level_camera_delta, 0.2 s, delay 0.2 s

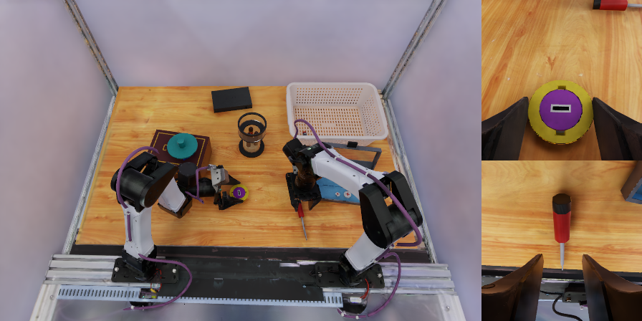R 185 918 367, 1 100 -1, 100 -1 10, 40. L -21 942 429, 97 18 14, 15 -2 -99, 65. Camera 976, -1 86 50, 100 2 0

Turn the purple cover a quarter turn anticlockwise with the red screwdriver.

R500500500500500500499 L496512488498500503459
